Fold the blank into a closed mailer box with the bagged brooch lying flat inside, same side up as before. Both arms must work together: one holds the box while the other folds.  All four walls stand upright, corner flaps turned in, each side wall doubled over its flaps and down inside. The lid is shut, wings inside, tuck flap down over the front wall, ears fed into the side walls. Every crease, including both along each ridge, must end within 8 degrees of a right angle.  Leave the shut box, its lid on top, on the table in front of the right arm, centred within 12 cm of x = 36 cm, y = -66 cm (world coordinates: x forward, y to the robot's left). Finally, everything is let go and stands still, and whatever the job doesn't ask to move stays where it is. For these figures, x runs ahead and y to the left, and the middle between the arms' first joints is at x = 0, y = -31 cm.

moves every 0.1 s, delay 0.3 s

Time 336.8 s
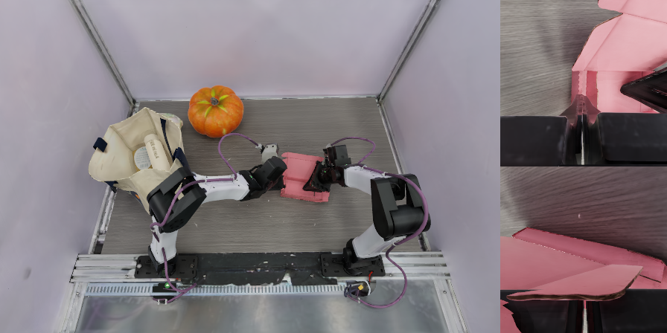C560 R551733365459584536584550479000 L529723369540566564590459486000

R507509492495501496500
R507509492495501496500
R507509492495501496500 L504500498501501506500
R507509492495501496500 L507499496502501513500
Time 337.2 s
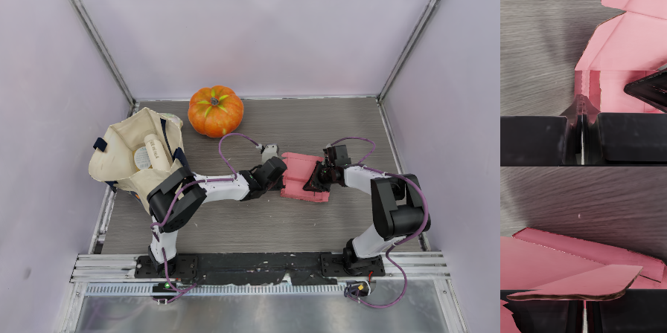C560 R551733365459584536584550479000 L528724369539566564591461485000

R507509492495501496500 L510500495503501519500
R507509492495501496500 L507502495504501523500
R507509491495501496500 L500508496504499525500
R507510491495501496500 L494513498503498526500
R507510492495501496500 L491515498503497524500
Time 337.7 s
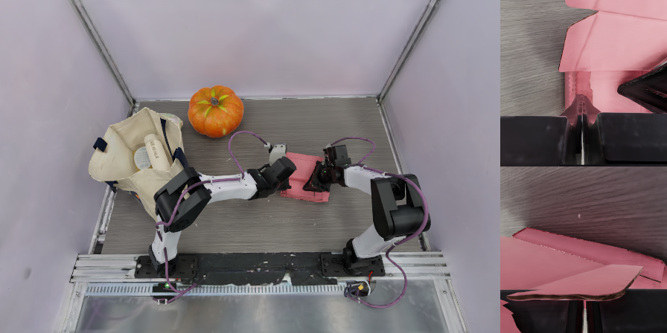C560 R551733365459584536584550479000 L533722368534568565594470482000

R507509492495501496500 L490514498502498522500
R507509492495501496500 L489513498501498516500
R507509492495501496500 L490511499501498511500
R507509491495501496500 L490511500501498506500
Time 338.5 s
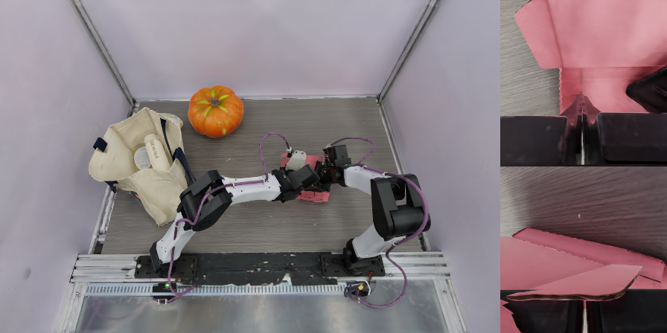C560 R551733365459584536584550479000 L536728367514572568598499481000

R507509492495501496500 L492510501
R507509492495501496500 L491510501
R507509491495501496500 L491509501
R507510491495501496500 L491509501
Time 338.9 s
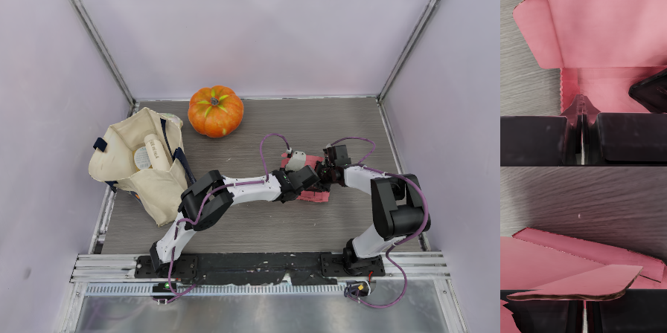C560 R551733365459584536584550479000 L536729367513572568598500481000

R507509492495501496500 L491509501
R507509492495501496500 L492509500
R507509491495501496500 L492509500
R507509492495501496500 L493508500
R507509491495501496500 L495504501
R507509491495501496500 L498501501
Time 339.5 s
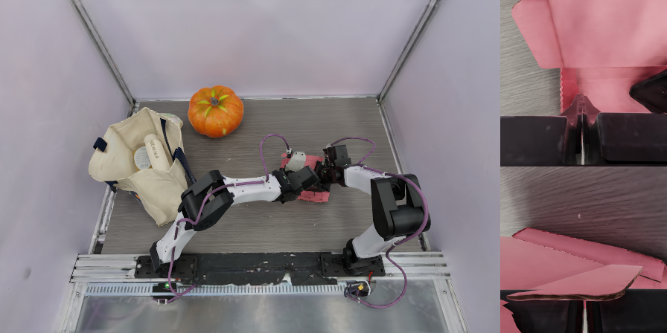C560 R551733365459584536584550479000 L535730367513572568598500481000

R507509492495501496500
R507509492495501496500
R507509492495501496500
R507509492495501496500
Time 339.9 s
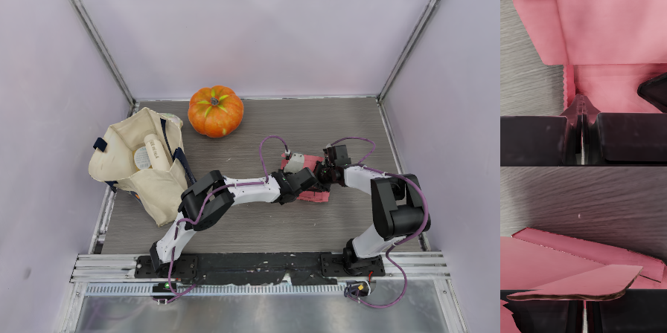C560 R551733365459584536584550479000 L534731366512572568598502481000

R507509492495501496500 L501498501
R507509491495501496500 L503497501500498499500
R507509491495501496500 L503490501
R507510492495501496500 L504483501
R507509492495501496500 L503476501
R507509491495501496500 L503470501
R507509491495501496500 L499473501
R507509492495501496500 L496476501
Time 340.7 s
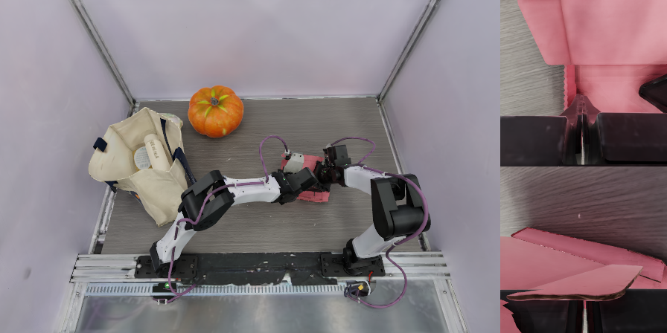C560 R551733365459584536584550479000 L534731367511572568598502482000

R507509492495501496500 L496477502
R507509492495501496500 L498476502501499497500
R507510492495501496500 L498476502501499497500
R507509492495501496500 L498477502501499497500
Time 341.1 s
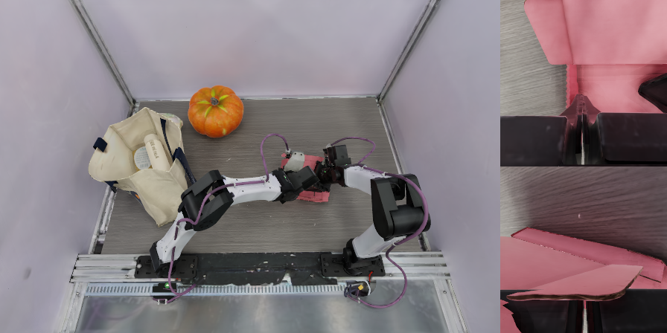C560 R551733365459584536584550479000 L533729367509573568598504482000

R507509492495501496500 L498477502501499497500
R507509491495501496500 L498476503501499497500
R507509492495501496500 L499478503501499497500
R507509492495501496500 L500484503
R507509492495501496500 L501493503
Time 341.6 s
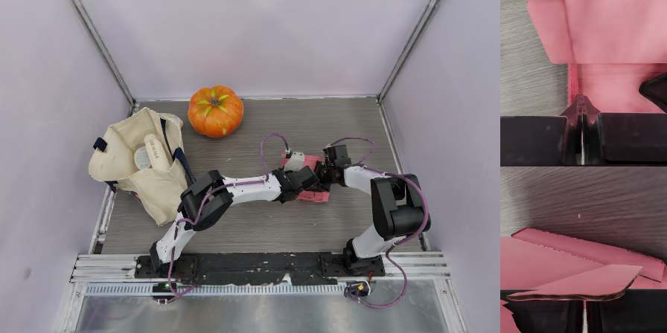C560 R551733365459584536584550479000 L533727366509573568598504483000

R507509491495501496500 L501500501
R507509491495501496500 L502502501
R507509492495501496500 L503502501
R507509491495501496500 L503502501
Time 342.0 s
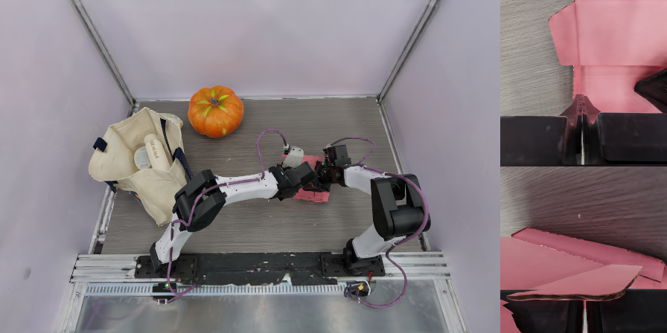C560 R551733365459584536584550479000 L532723367510572568599502483000

R507509492495501496500 L503503501
R507509492495501496500 L502504500
R507510491495501496500 L501505500
R507509492495501496500 L500505499
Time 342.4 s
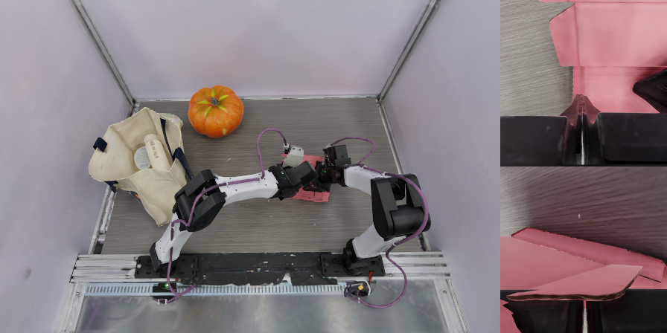C560 R551733365459584536584550479000 L532722367510572569599501484000

R507509492495501496500 L500506499
R507509492495501496500 L500506499
R507509491495501496500 L500505499
R507509492495501496500 L500505499
R507509492495501496500 L500505499
R507510491495501496500 L500504499
R507509492495501496500 L500502500
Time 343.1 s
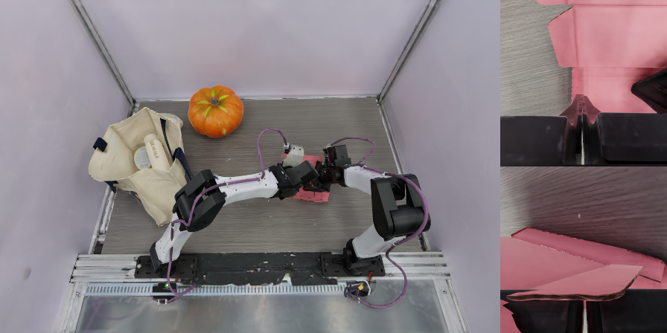C560 R551733365459584536584550479000 L533722367511572569599501484000

R507509492495501496500
R507509492495501496500
R507509492495501496500
R507509492495501496500 L496501500500501500526
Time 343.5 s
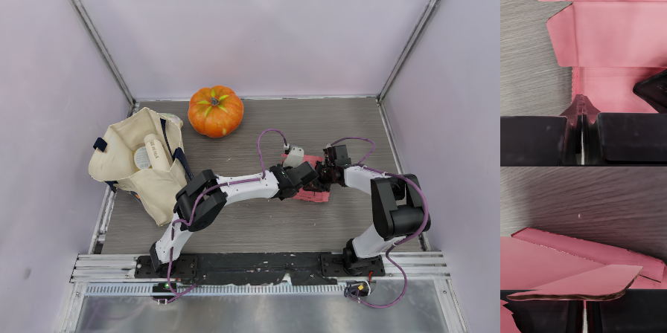C560 R551733365459584536584550479000 L533723367510572568599502484000

R507509492495501496500 L492501501500501500526
R507509492495501496500 L492503501500501500523
R507510491495501496500 L492502500
R507509492495501496500 L496502500
R507509492495501496500 L498504499
R507509491495501496500 L498506498
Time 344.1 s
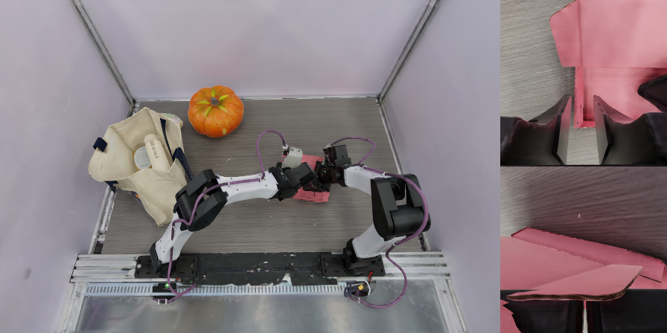C560 R551733365459584536584550479000 L531725368509572568599502484027

R507509491495501496500 L498507498
R507509492495501496500 L498507499
R507510491495501496500 L498507499
R507510491495501496500 L497510498
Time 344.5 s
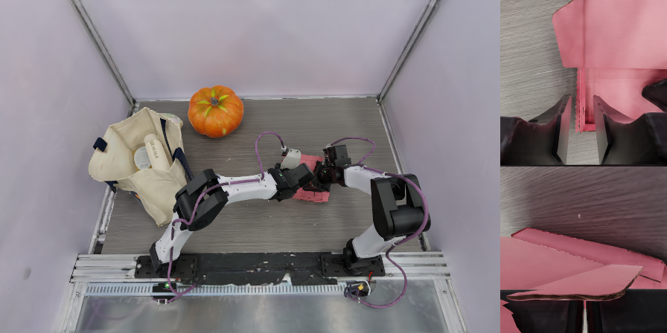C560 R551733365459584536584550479000 L531727368510572569599501485027

R507509492495501496500 L496512498
R507509492495501496500 L496512498
R507509492495501496500 L496512497499502502500
R507509491495501496500 L496510498499502503500
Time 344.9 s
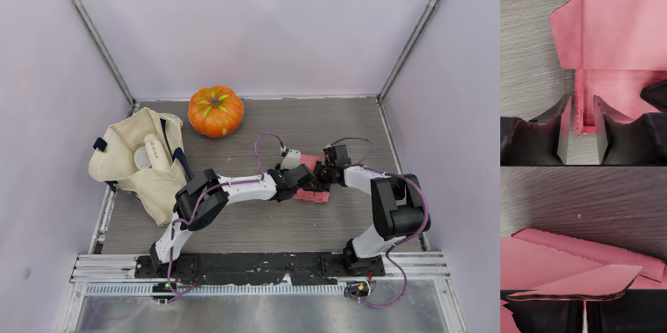C560 R551733365459584536584550479000 L532727368511571569599500485027

R507509491495501496500 L496508498499502502500
R507509492495501496500 L496507498499502503500
R507509492495501496500 L496506497499501503500
R507510492495501496500 L496505497499501502500
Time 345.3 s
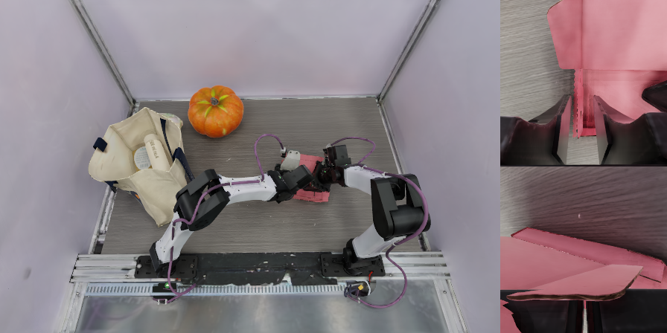C560 R551733365459584536584550479000 L532729368511571570599499485027

R507509492495501496500 L496505498
R507509491495501496500 L497503498
R507509492495501496500
R507509492495501496500 L501498500
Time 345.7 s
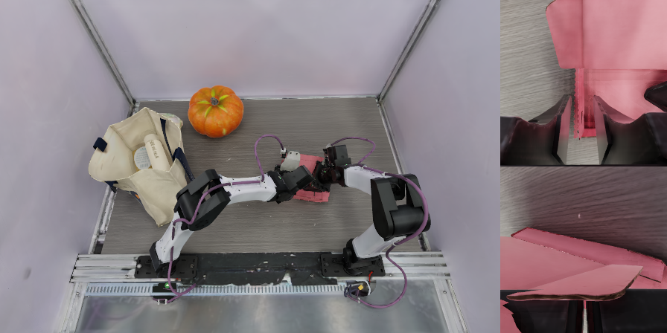C560 R551733365459584536584550479000 L531730368511571569599501484027

R507509492495501496500 L501498500
R507510492495501496500 L501498500
R507509492495501496500 L501498501
R507509492495501496500 L501498501
R507509492495501496500 L501498501
R507509492495501496500 L501498501
R507509492495501496500 L501498501
R507509492495501496500 L501498501
R507509492495501496500 L501498500
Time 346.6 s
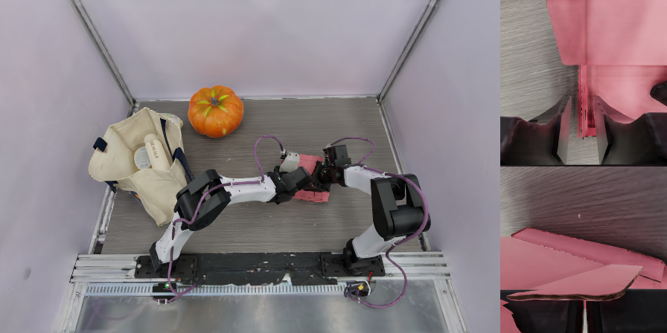C560 R551733365459584536584550479000 L530731367510572569599502483027

R507509492495501496500
R507509492495501496500 L501498500
R507510491495501496500
R507509492495501496500 L501498500
R507510491495501496500
R507509492495501496500
R507509492495501496500 L501499501500500500482
R507509491495501496500 L500500501500500500482
R507510491495501496500 L500501501500501500487
R507510492495501496500
R507509492495501496500 L500502501
R507509492495501496500 L500503502
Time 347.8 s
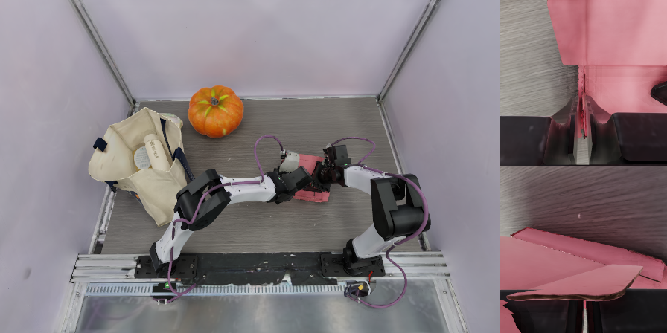C560 R551733365459584536584550479000 L530731367510572569599502483009

R507509492495501496500 L500503502
R507509492495501496500 L500503502
R507510491495501496500 L500503502
R507510491495501496500 L500503502
R507509492495501496500 L500502501
R507509492495501496500 L500503501
R507509492495501496500 L500502501
R507510491495501496500 L500502501
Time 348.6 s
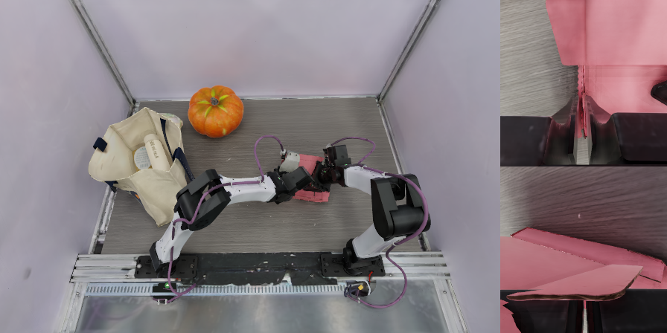C560 R551733365459584536584550479000 L530731367511572569598502482009

R507509491495501496500 L500502501
R507509492495501496500 L500502501
R507509492495501496500 L500501501500500499514
R507509492495501496500 L500499501500500499514
R507509492495501496500 L499499501500500500512
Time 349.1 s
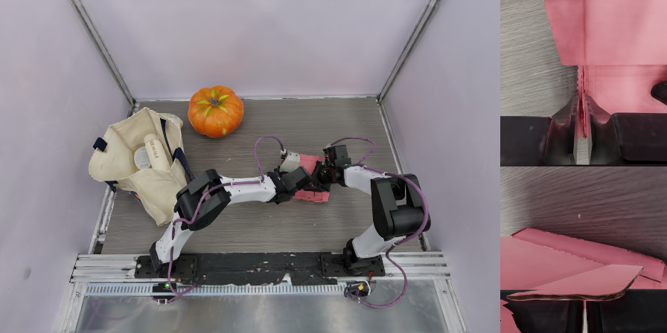C560 R551733365459584536584550479000 L530731367511572569598502482009

R507509492495501496500 L498499498
R507509492495501496500 L498500496
R507509491495501496500 L498500495
R507509491495501496500 L498500495
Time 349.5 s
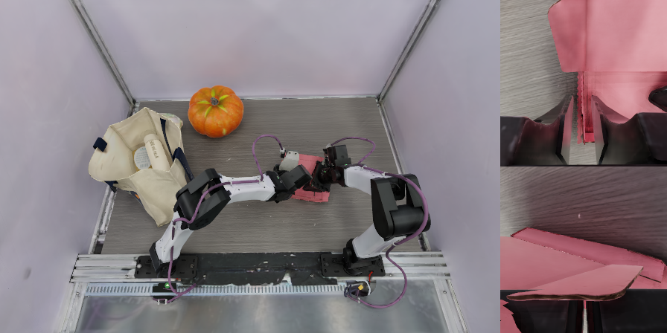C560 R551733365459584536584550479000 L531731369512571569599500483022

R507509492495501496500 L498500495
R507510491495501496500 L498500495
R507510491495501496500 L498500496
R507509491495501496500 L498500496
R507509492495501496500 L498500497
R507509492495501496500 L499499498
R507509492495501496500
R507509492495501496500 L500498500
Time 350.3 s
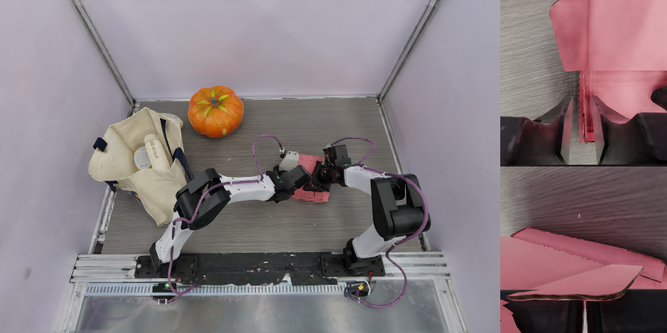C560 R551733365459584536584550479000 L530731369511572569598501483023

R507510491495501496500 L501498501
R507510491495501496500 L501497501
R507509492495501496500 L501497501
R507509492495501496500 L501498501
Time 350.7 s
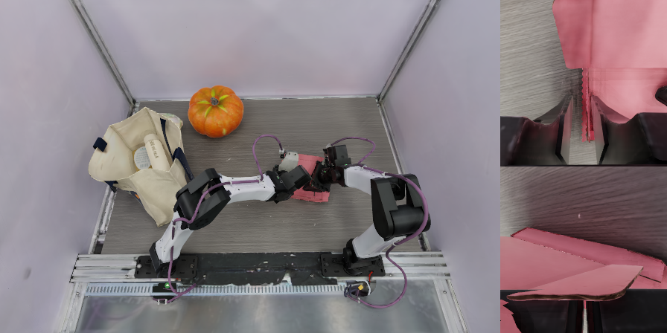C560 R551733365459584536584550479000 L529731368510572568598502483023

R507509492495501496500 L501498501
R507510491495501496500 L501498501
R507509492495501496500 L501498501
R507509492495501496500 L501498501
R507509491495501496500 L501498501
R507509492495501496500 L501498501
R507510491495501496500 L501498501
R507509492495501496500 L501498501
R507509492495501496500 L502494500
R507509492495501496500 L502490499
R507510491495501496500 L502484499
R507509492495501496500 L503477499
R507509491495501496500 L503475499
R507509492495501496500 L502475500
R507510491495501496500 L501480499
R507509492495501496500 L500486499
R507509492495501496500 L500490499
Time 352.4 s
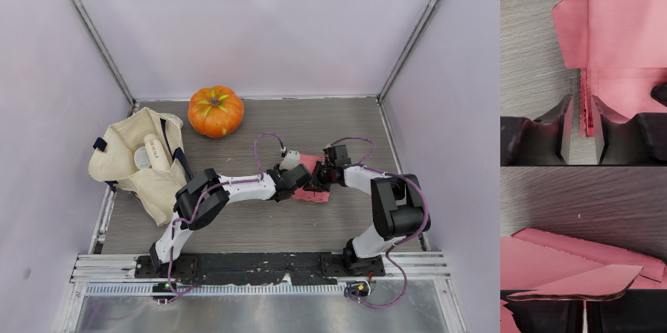C560 R551733365459584536584550479000 L530729368510573568598503482023

R507509492495501496500 L500491499
R507509492495501496500 L501491500
R507510491495501496500 L502491500
R507509492495501496500 L502492500
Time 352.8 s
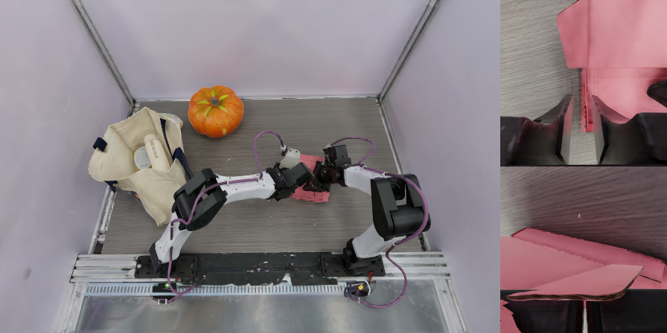C560 R551733365459584536584550479000 L530727368510572568598503482023

R507509492495501496500 L502495500
R507509491495501496500
R507509491495501496500
R507510491495501496500 L499503500
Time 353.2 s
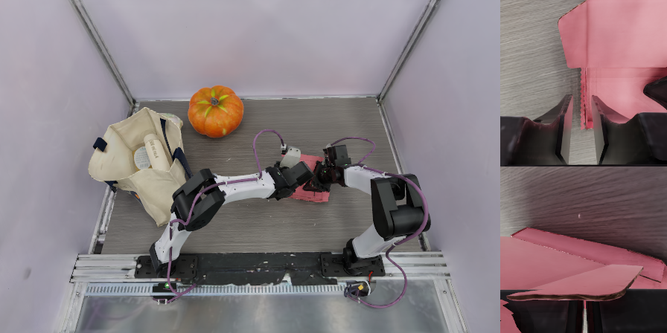C560 R551733365459584536584550479000 L530724368511572569598502482023

R507509492495501496500 L499503500
R507509492495501496500 L500502500
R507509491495501496500 L500503500
R507509492495501496500 L500502500
R507509492495501496500 L499502500
R507510491495501496500 L499502500
R507509492495501496500 L499502500
R507509492495501496500 L500502500
R507509492495501496500 L500502500
R507509492495501496500 L499502500
R507509492495501496500 L500502500
R507509492495501496500 L500502500
R507509492495501496500 L500502500
R507509491495501496500 L500502500
R507509492495501496500 L500503500500501500478
R507509492495501496500 L500503500500501500478
R507509491495501496500 L500503500500501500486
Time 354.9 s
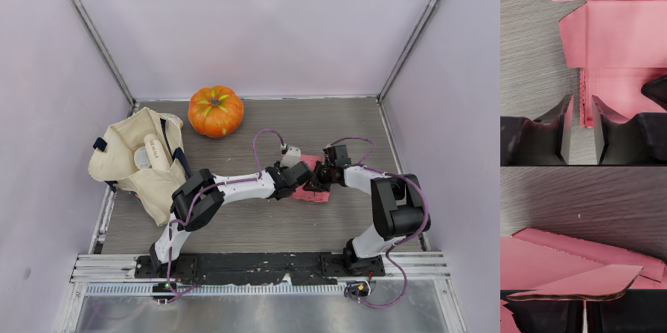C560 R551733365459584536584550479000 L530724368511572569598502483023

R507509492495501496500 L500504500
R507509492495501496500 L500504500
R507509491495501496500 L499504500
R507509492495501496500 L498505499
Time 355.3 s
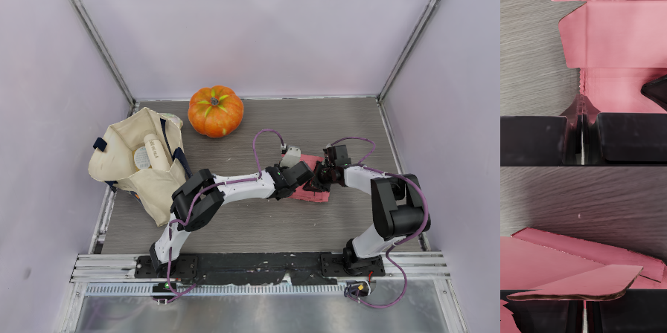C560 R551733365459584536584550479000 L530724368511572569598501483000

R507510491495501496500 L498504498
R507509492495501496500 L499503498
R507509492495501496500
R507509492495501496500
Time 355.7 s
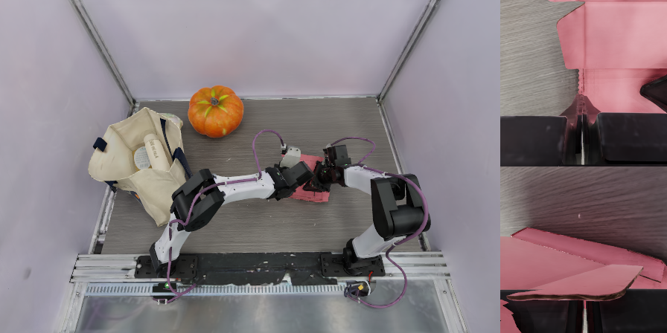C560 R551733365459584536584550479000 L530724368511571569598501482000

R507510492495501496500
R507510491495501496500 L500502499
R507509492495501496500 L500505499
R507509492495501496500 L500507499499499500500
R507510491495501496500 L501508500
R507509491495501496500 L501508500
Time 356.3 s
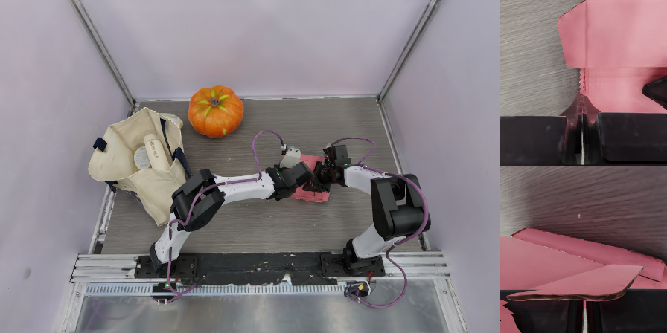C560 R551733365459584536584550479000 L530725368511571569598502482000

R507509492495501496500 L502510500
R507509492495501496500 L501510500
R507509492495501496500 L501511499
R507509492495501496500 L499511499
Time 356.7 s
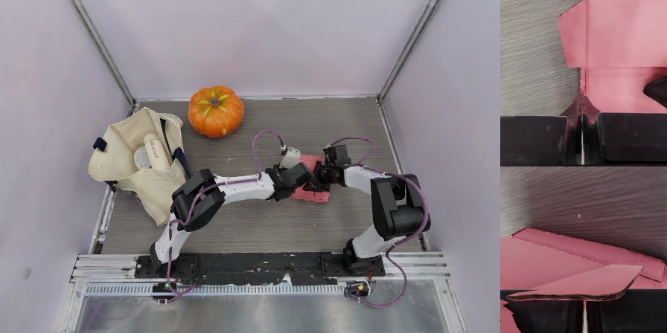C560 R551733365459584536584550479000 L530725368512571569598502482000

R507509492495501496500 L500511499
R507509492495501496500 L499511499
R507509492495501496500 L499510499
R507509492495501496500 L499509499
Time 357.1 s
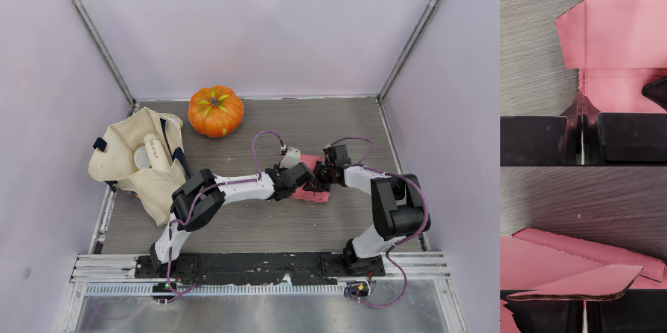C560 R551733365459584536584550479000 L530725368512571569598501482000

R507509492495501496500 L500506499
R507509492495501496500 L499506499
R507509492495501496500 L499506499
R507509492495501496500 L500500500500500500500
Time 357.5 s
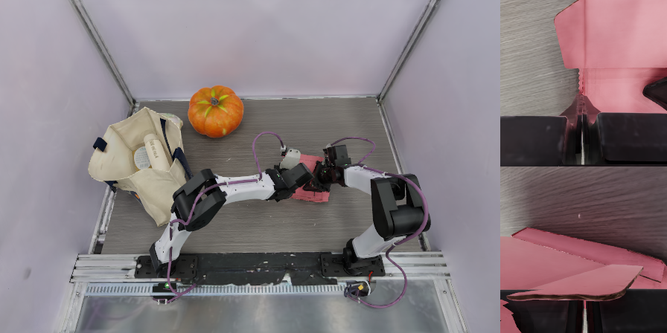C560 R551733365459584536584550479000 L531726368512571569598501482000

R507509492495501496500
R507509492495501496500
R507509491495501496500
R507510491495501496500 L498495500499499501500
R507509492495501496500 L496490501
R507509492495501496500 L491487504499504500500
R507509492495501496500 L487486506498510499500
R507510492495501496500 L484484507498515497500
R507509491495501496500 L480482510498518496500
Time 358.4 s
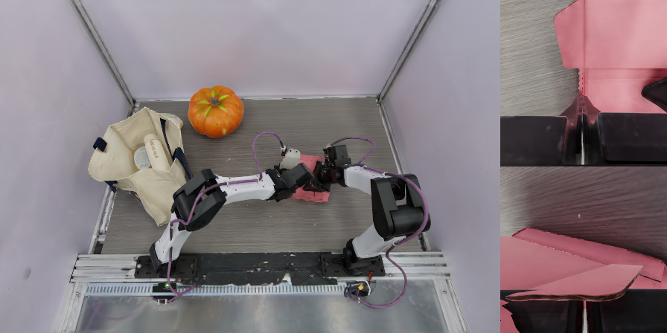C560 R551733365459584536584550479000 L531726368512571569599500483000

R507509492495501496500 L483482515497521493500
R507509492495501496500 L492481519496523488500
R507509492495501496500 L502473523497526482500
R507509492495501496500 L508465525499527477500
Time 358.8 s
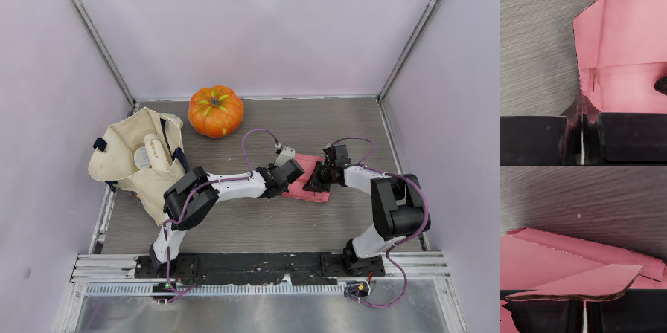C560 R551733365459584536584550479000 L524728369519575563596499472000

R507509492495501496500 L511460525500528475500
R507509492495501496500 L512460523500529475500
R507509492495501496500 L516462518502528477500
R507509492495501496500 L518467513503527478500
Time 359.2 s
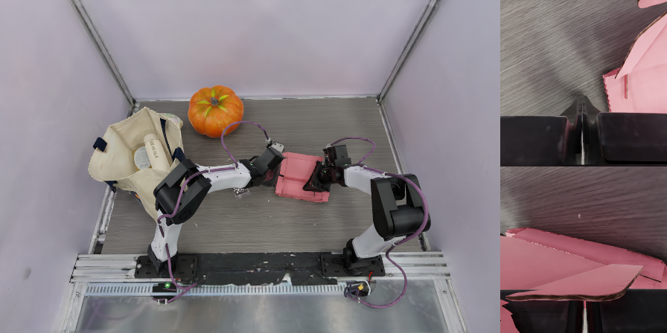C560 R551733365459584536584550479000 L519731376538578549589485457000

R507510491495501496500 L521471510504526480500
R507509492495501496500 L521476509505526480500
R507510491495501496500 L519481511504525481500
R507509492495501496500 L517480514505524481500
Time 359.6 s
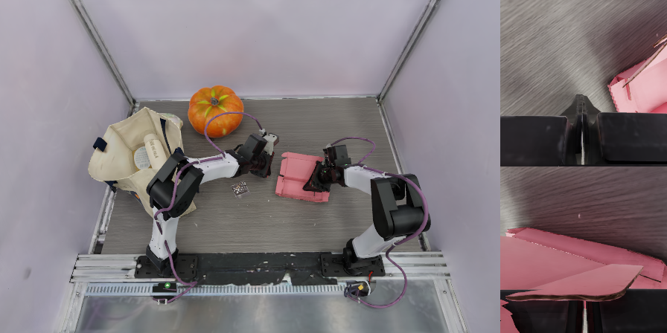C560 R551733365459584536584550479000 L520728380559572537575468442000

R507509492495501496500 L521475515507519484500
R507509492495501496500 L524471513509514486500
R507509492495501496500 L526469511509510489500
R507509492495501496500 L525470510509507491500
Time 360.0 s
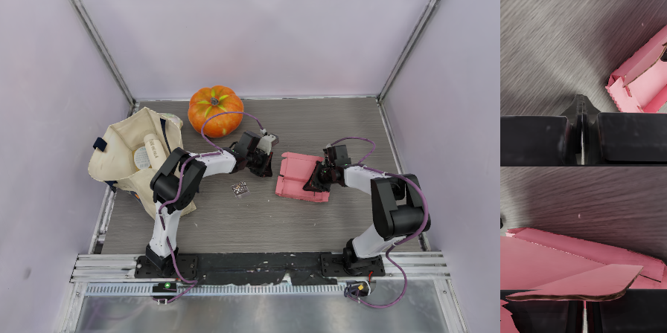C560 R551733365459584536584550479000 L521732380570568523562459433000

R507509491495501496500 L521472510508506492500
R507509492495501496500 L520474507507505493500
R507509492495501496500 L521474505507505493500
R507509492495501496500 L522474504507505493500
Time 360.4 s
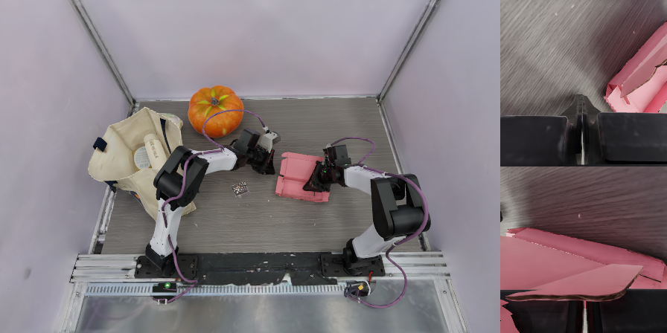C560 R551733365459584536584550479000 L523731382574564521557457430000

R507509492495501496500 L520473505507504493500
R507509492495501496500 L517473507507503493500
R507509492495501496500 L514473509507503493500
R507509492495501496500 L513474510507502493500
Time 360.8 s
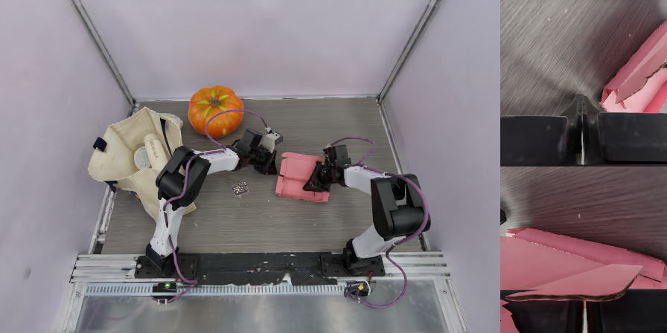C560 R551733365459584536584550479000 L526732382575563520555457429000

R507509491495501496500 L513474510507502494500
R507509492495501496500 L513474509506503494500
R507509492495501496500 L512476508506502494500
R507509492495501496500 L509481505504502495500
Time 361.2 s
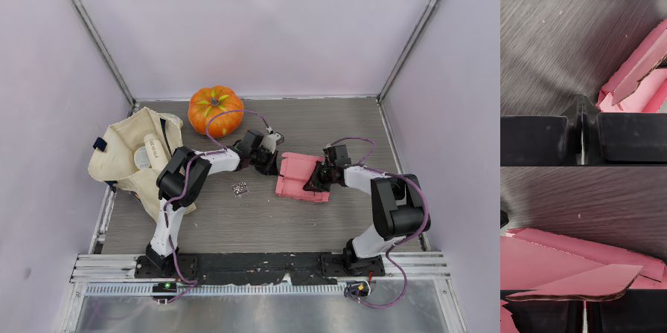C560 R551733365459584536584550479000 L527731381575563520555457428000

R507509492495501496500 L504489500502502497500
R507510491495501496500 L502492498
R507509492495501496500 L501493499
R507509491495501496500 L501494500
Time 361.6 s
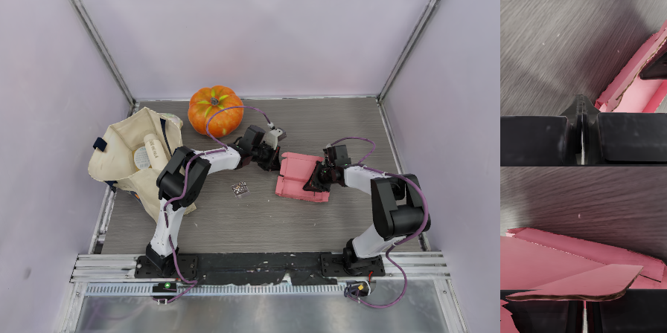C560 R551733365459584536584550479000 L529727384578559522553458426000

R507509492495501496500 L500494500
R507509492495501496500 L500494500
R507510492495501496500 L500495500
R507509491495501496500 L500495500
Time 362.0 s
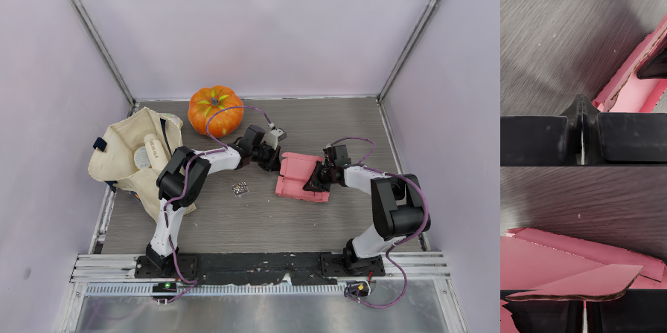C560 R551733365459584536584550479000 L530727384579558521551457426000

R507509491495501496500 L499496500
R507509492495501496500 L499497500
R507510492495501496500
R507509492495501496500
R507509492495501496500 L499503500
R507509492495501496500 L499503500
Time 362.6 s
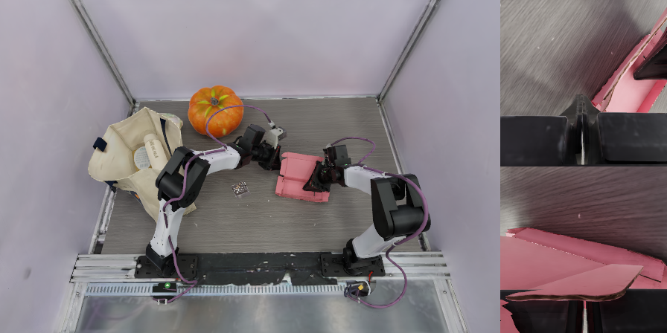C560 R551733365459584536584550479000 L530725384579557521551458425000

R507509492495501496500 L499503500
R507509491495501496500 L499503500
R507509492495501496500 L499503500
R507509492495501496500 L499503500
R507509492495501496500 L502501497501501500500
R507509492495501496500 L504499494
R507509492495501496500 L503497493
R507509492495501496500 L502496492
R507510491495501496500 L499495492
R507509491495501496500 L497495492
R507509492495501496500 L496498490
